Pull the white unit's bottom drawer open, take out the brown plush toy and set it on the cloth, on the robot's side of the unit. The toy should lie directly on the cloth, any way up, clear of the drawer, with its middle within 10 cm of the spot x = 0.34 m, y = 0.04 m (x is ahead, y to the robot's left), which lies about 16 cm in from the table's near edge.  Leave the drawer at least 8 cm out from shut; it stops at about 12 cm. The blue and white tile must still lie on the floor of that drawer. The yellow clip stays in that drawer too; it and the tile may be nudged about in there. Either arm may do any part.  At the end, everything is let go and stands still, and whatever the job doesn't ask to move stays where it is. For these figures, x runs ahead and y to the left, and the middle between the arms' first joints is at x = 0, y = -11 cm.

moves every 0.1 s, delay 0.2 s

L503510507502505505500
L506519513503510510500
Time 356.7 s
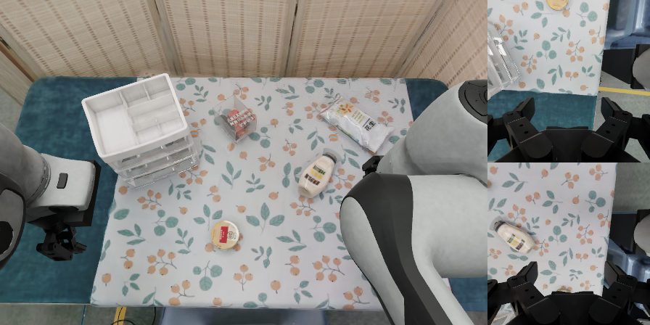C565 R555644288499600497501497400085e557557172 L426643284499600497504497400085e432557168

L508529518504515515500
L510537520504518518500
L511540522504519519500
L511540522504518519500
L511539522504517519500
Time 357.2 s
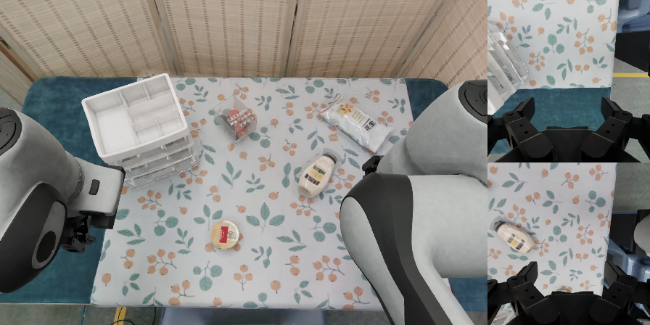C565 R555644288499600497501497400085e557557172 L428649290485599504490503401085e433555171

L510539523504517519500
L510539523504517518500
L509539524504517518500
L509540524504517517500
L510541524504517516500
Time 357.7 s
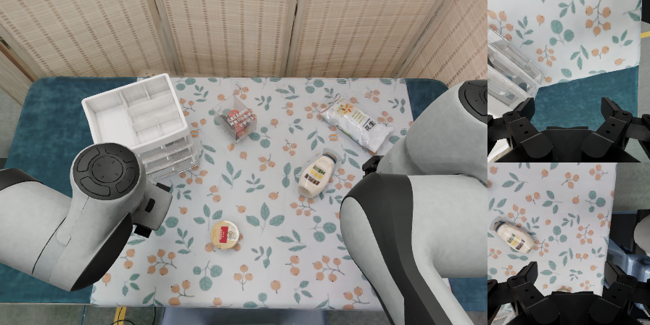C565 R555644288499600497501497400085e557557172 L433662300462591519463503407085e438552184

L512543525503519510500
L514545526501521505500
L514545528499522501500
L514545529498523499500
L516545531498524498500
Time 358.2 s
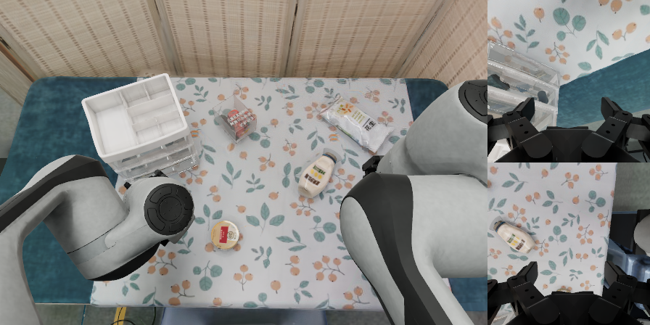C565 R555644288499600497501497400085e557557172 L436674307455583533441500419085e440550199

L518546532497524497500
L516536524497516497500
L516535523497515497500
L515531523498514497500
L514530522499515497500
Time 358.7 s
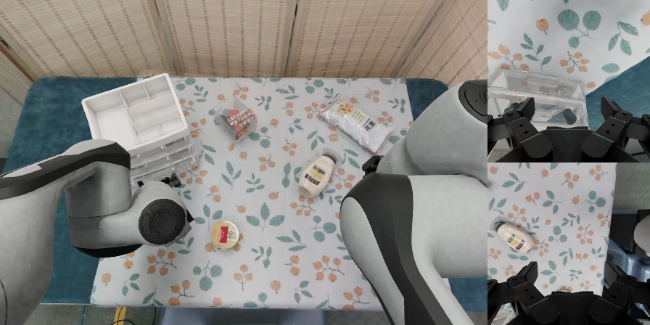C565 R555644288499600497501497400085e557557172 L439687316466583543420498440085e435551219

L510524517499510497500
L508522515499508497500
L507520514499508497500
L507518513499507497500
L506517512499506497500
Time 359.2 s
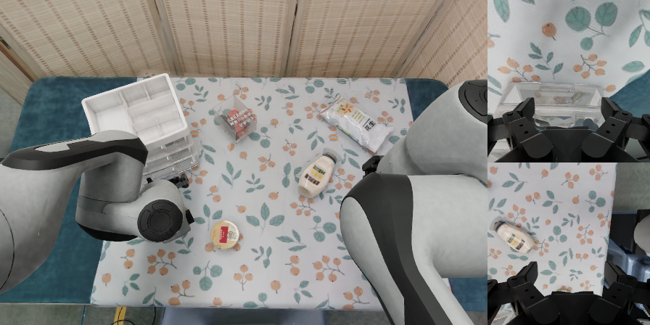C565 R555644288499600497501497400085e557557172 L442694321473584548411498454085e430554231

L505516511499506497500
L505516510499506497500
L505515509499505497500
L505515509499505497500
L504512507499503497500
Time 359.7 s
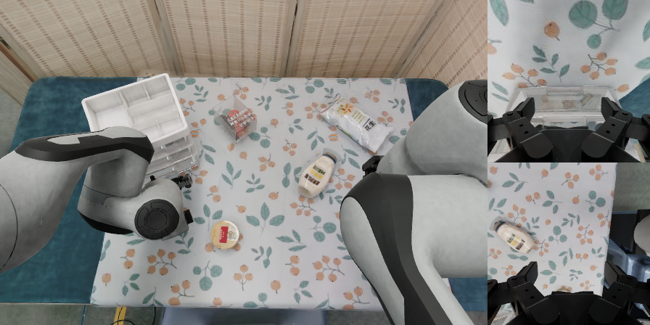C565 R555644288499600497501497400085e557557172 L444698324478584549407498462085e427556237

L503510506500502498500
L502508504
L501506503
L501506503
L501505503
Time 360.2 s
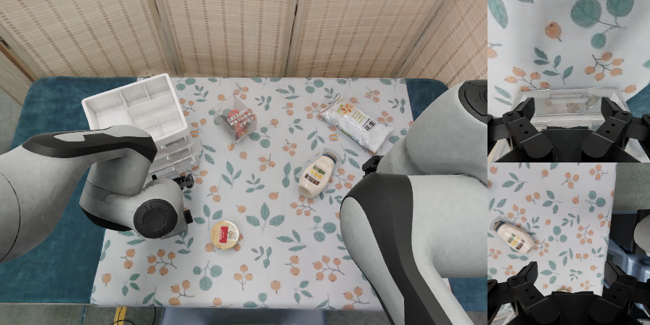C565 R555644288499600497501497400085e557557172 L445700325480584550406499465085e426558240

L501505503
L501504502
L500503501
hold
hold
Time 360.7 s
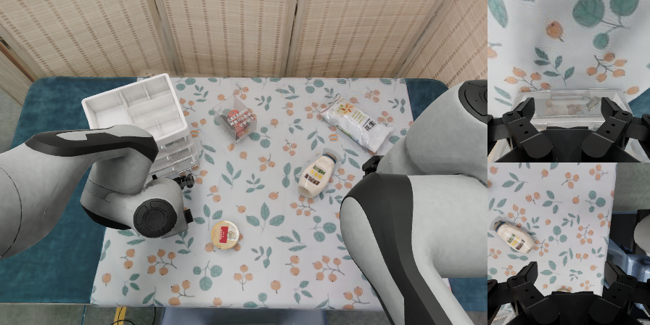C565 R555644288499600497501497400085e557557172 L445702326481584550406500465085e425558241

hold
hold
hold
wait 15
L497509506499500500460
L493518512499499500460
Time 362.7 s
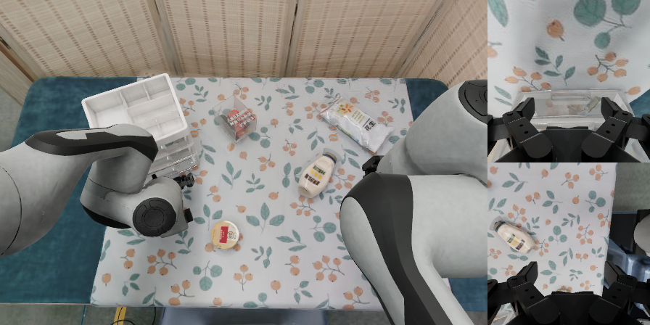C565 R555644288499600497501497400085e557557172 L445701326481584550406500465085e425559242

L491526519499499500463
L490532523499498499472
L493531522499498499481
L495528523499498499490
L496523522
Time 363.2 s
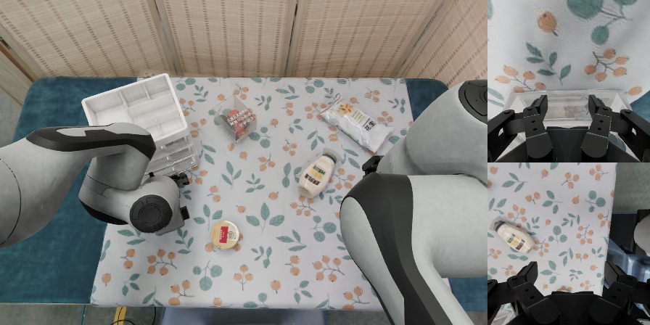C565 R555644288499600497501497400085e557557172 L441706330481585550406500465044e423561246

L497519522
L498515518
L498513516
L498511515
L497510515
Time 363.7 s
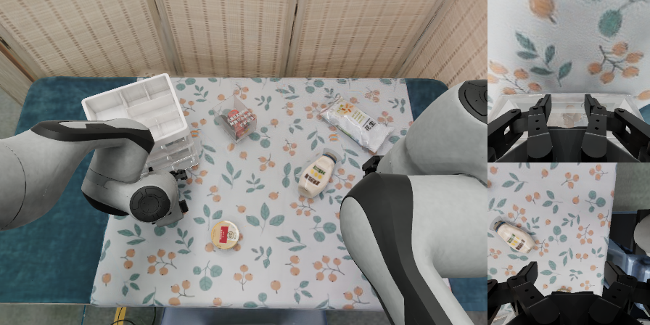C565 R555644288499600497501497400085e557557172 L440710334482585549407501463043e420566251

L498509513
L498508512
L498508512
L498508511
L498509511
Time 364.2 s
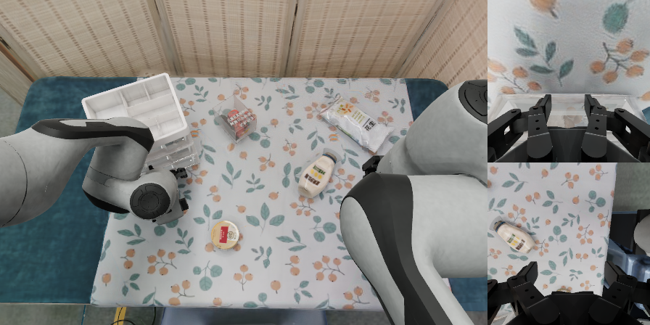C565 R555644288499600497501497400085e557557172 L440711335482585549407502463043e419567253

L498510510
L498510509
L498509508
L499508507
L499507506
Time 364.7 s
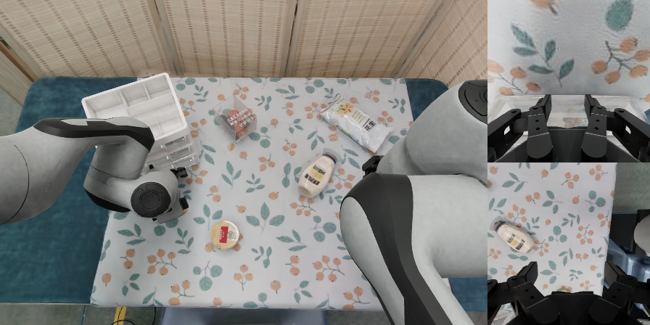C565 R555644288499600497501497400085e557557172 L439712336482585549407501463043e419568254

L499507506
L499507505
L500506505
L500506505
L500505504
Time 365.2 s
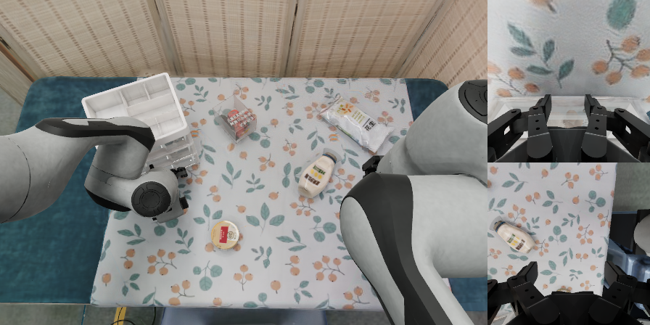C565 R555644288499600497501497400085e557557172 L439713337482585549407501463043e418568255

L500505504
L500504504
L501503503
L501502502
L501502502
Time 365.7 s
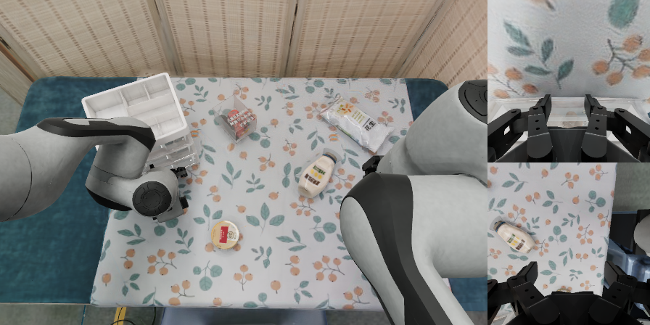C565 R555644288499600497501497400085e557557172 L439714337481585549407501463043e418569256

L501502502500500501523
L501502502500500501523
L501502502500500501519
L500501500500500500510
L501499499500500500508
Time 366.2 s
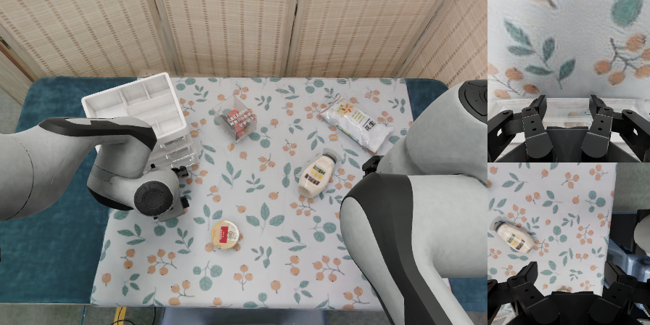C565 R555644288499600497501497400085e557557172 L439715338480585549407500463058e418570256

L501499499500501500508
L501499499500501500508
L501499499500501500508
L501499499500501500508
L501499499500501500508
L501499499500501500508
L501499499500501500508
L501499499500500500508
L501497498500500500508
L501495498500500500508
L503495493500500500508
L505494487500500500508
L508494479500500500508
L511493472500500500508
L512493468500500500508
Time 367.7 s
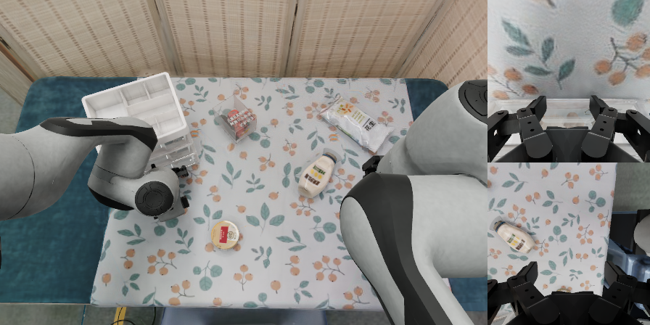C565 R555644288499600497501497400085e557557172 L439715337480585549407500464058e418569256

L513493466501499500508
L513493466501499500508
L513493466501499500508
L513493467502499500508
L512493468502499500508
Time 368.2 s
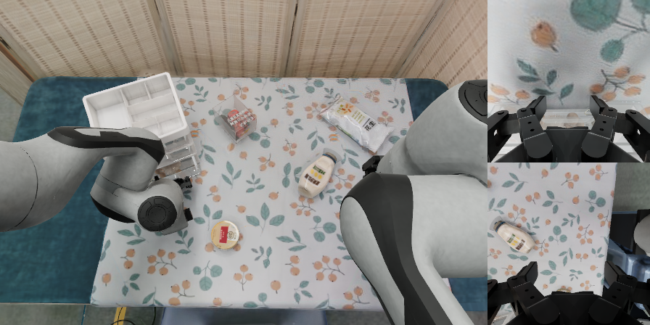C565 R555644288499600497501497400085e557557172 L443715328481586548407500464058e420567253

L512493469502499500508
L511494472502498501508
L510494476502498501508
L507494483502499501508
L506494485502499500508
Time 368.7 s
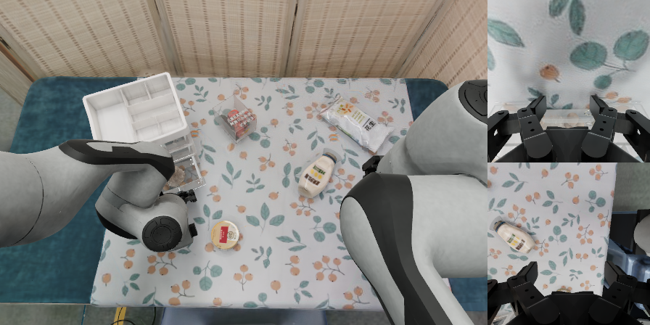C565 R555644288499600497501497400085e557557172 L446715319482586548407500464058e423564250

L505494486502499500508
L506495486502499500508
L506495486502499500508
L506495485502499500508
L505495487502499500508
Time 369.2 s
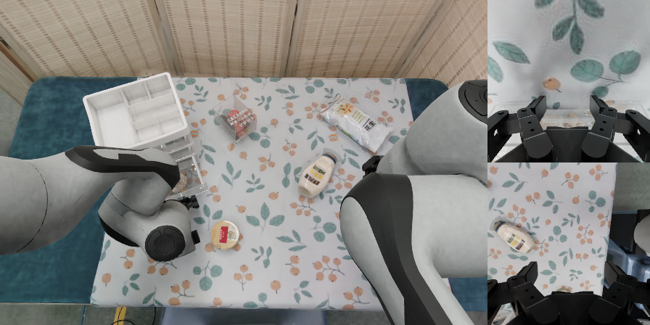C565 R555644288499600497501497400085e557557172 L448715315482586548407500465058e424563248

L505495489502499501508
L504495492502498501508
L503495493502499501508
L503495494502499500508
L503495494502499500508
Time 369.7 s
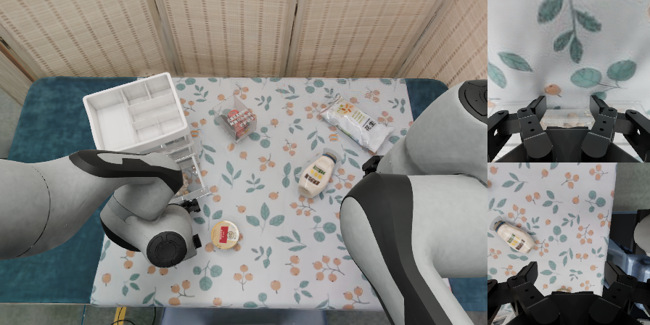C565 R555644288499600497501497400085e557557172 L449715313481586548407500464058e425562247

L502495495502499500508
L501495498502499500508
L499496500501499500508
L498496502501499500508
L498498502501499500508
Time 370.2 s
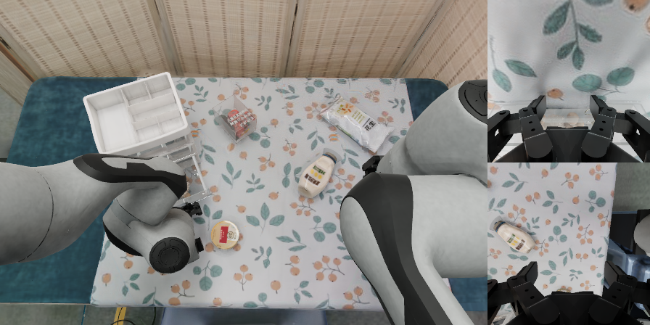C565 R555644288499600497501497400085e557557172 L450714311481585549407500464058e426562247

L498499502500499500508
L498500502500499500508
L498500502500499500508
L498500501500499500508
L498499500500499500474
L499497499500499500474
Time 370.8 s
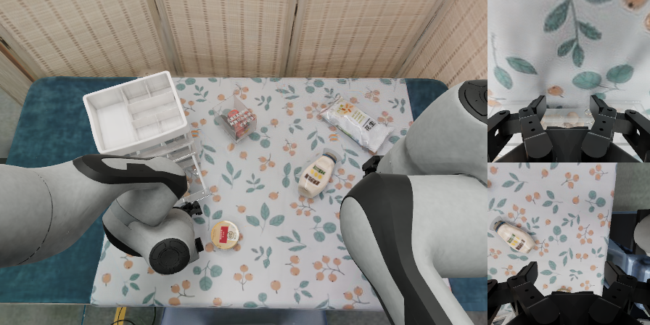C565 R555644288499600497501497400085e557557172 L450713311481585550407500464058e426561246

L499497499500499500474
L499498499500499500479
L500501497499499500488
L500503495
L500500500500500500500
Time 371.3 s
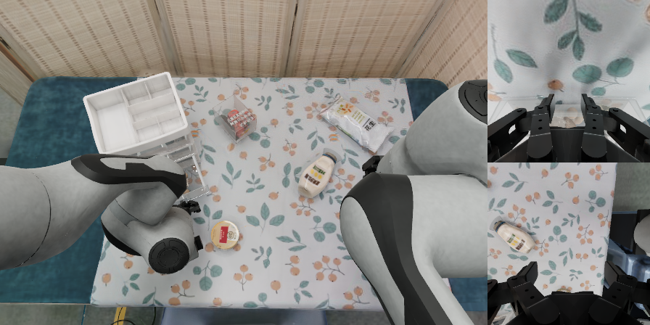C565 R555644288499600497501497400085e557557172 L449712313481584551407500464033e426560245

hold
hold
hold
hold
hold
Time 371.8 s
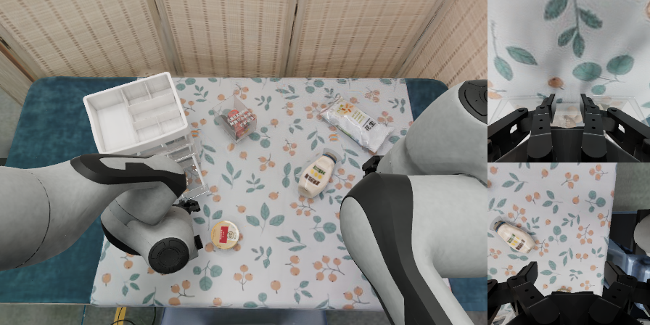C565 R555644288499600497501497400085e557557172 L449711313480584551407500464032e427560244

hold
L503493492498500500500
L505485485
L506468483494500498500
L505452484491500498500
L496446505490501497500
L486446525490502497500
L480461531492502497500
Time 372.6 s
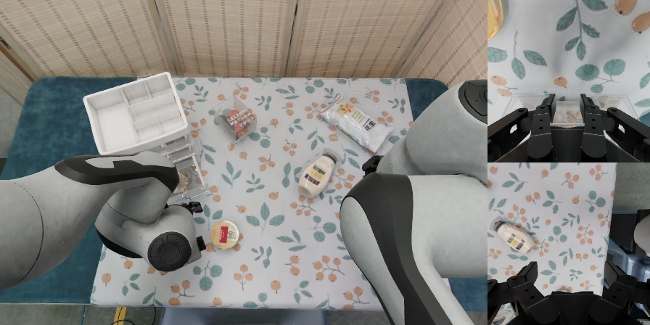C565 R555644288499600497501497400085e557557172 L452704309482587545408500462032e429556236

L480477527493502497500
L485489520494503497500
L492496516495503497500
L496498515497503497500
L497497515498503498500
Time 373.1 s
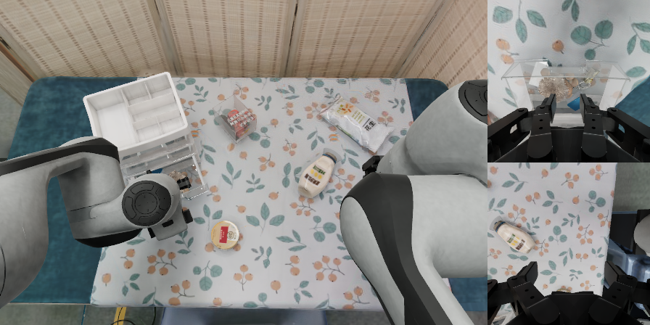C565 R555644288499600497501497400085e557557172 L447691318483591538408499461032e432552226

L497498516498503498500
L496498516497502497500
L495499516497502497500
L495500515498502498500
L497501512498502498500
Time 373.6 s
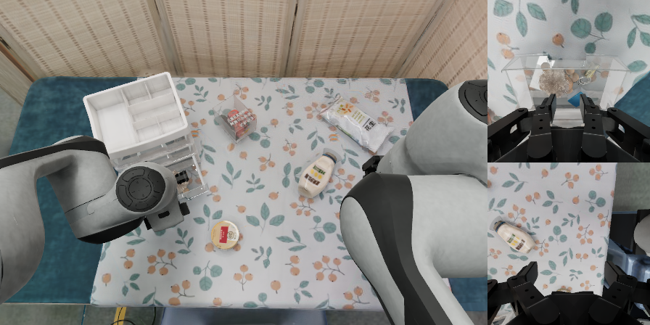C565 R555644288499600497501497400085e557557172 L446689321484592536408499462032e431552226

L498503510498502498500
L499503509498502498500
L499504508
L499504508
L499504507
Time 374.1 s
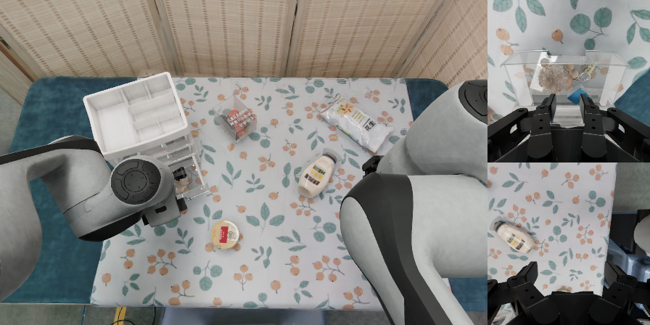C565 R555644288499600497501497400085e557557172 L445688322485592535408499462032e431552226

L500503506
L501502504
L502501502
hold
hold
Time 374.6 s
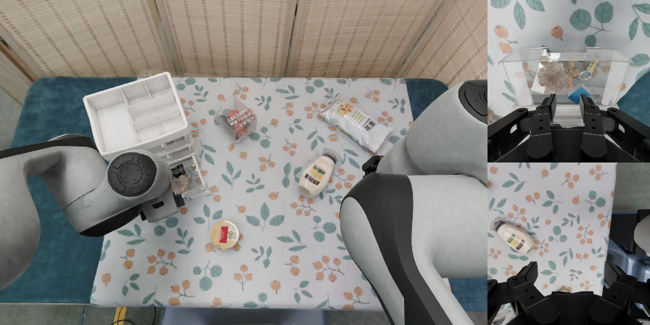C565 R555644288499600497501497400085e557557172 L445689324487593534407500463032e430553228

L500498499
L500498499
L500498499
L500499498
L500498498
L500498498
L500499498
L500499498
L500499498
L500499498
L499499498
L499500498
L499500498
hold
